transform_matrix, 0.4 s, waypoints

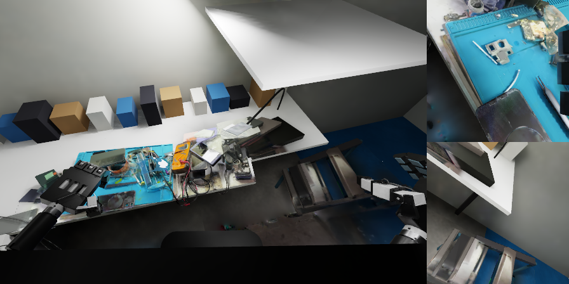R 297 -490 269, 62 20 -76, -18 98 11, 114, tips -112 -40 144, -161 -174 131, -136 -196 131, -110 -215 123. L 317 433 84, -13 32 -94, 90 44 3, 81, tips -112 53 139, -135 145 138, -109 164 137, -83 182 130. Base. Camera 44 4 760, 63 -2 -78, -2 -100 1
right matrix: -0.764 -0.182 0.619 0.297 -0.072 0.977 0.200 -0.490 -0.641 0.108 -0.760 0.269; gripper: 0.114; thumb: -0.112 -0.040 0.144; index: -0.161 -0.174 0.131; middle: -0.136 -0.196 0.131; ring: -0.110 -0.215 0.123
left matrix: -0.417 0.899 -0.131 0.317 0.839 0.437 0.324 0.433 0.348 0.025 -0.937 0.084; gripper: 0.081; thumb: -0.112 0.053 0.139; index: -0.135 0.145 0.138; middle: -0.109 0.164 0.137; ring: -0.083 0.182 0.130
base: 0.000 0.000 0.000

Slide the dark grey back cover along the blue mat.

right matrix: -0.764 -0.182 0.618 0.296 -0.072 0.977 0.199 -0.490 -0.641 0.107 -0.760 0.269; index: -0.161 -0.173 0.131; middle: -0.136 -0.195 0.131; ring: -0.109 -0.214 0.123
left matrix: -0.464 0.870 -0.168 0.287 0.779 0.491 0.391 0.460 0.422 0.051 -0.905 0.067; gripper: 0.080; thumb: -0.111 0.053 0.139; index: -0.134 0.144 0.138; ring: -0.084 0.182 0.130
base: 0.000 0.000 -0.001
